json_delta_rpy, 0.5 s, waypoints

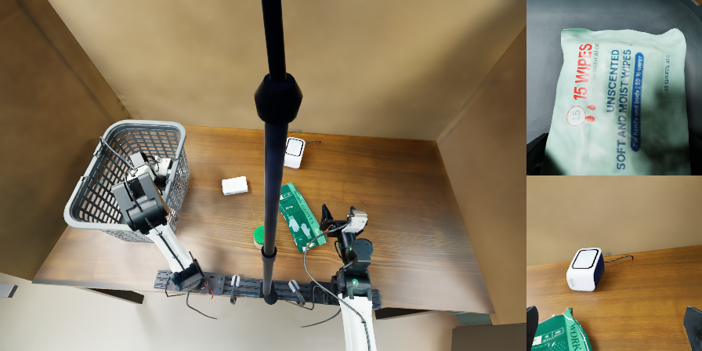R 246 -229 190, 99 12 -5, 11 -98 -19, 102. L 382 443 46, 46 -10 -88, -1 -99 10, 77. Camera -147 15 979, 54 3 -84, 8 -100 1

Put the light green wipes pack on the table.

{"right": {"position": {"x": 0.0, "y": 0.0, "z": 0.5}, "rotation": {"roll": 0.0, "pitch": -0.1, "yaw": 0.0}}, "left": {"position": {"x": 10.2, "y": 17.2, "z": 86.6}, "rotation": {"roll": 1.6, "pitch": -2.0, "yaw": 0.0}, "grip": 0.73}}
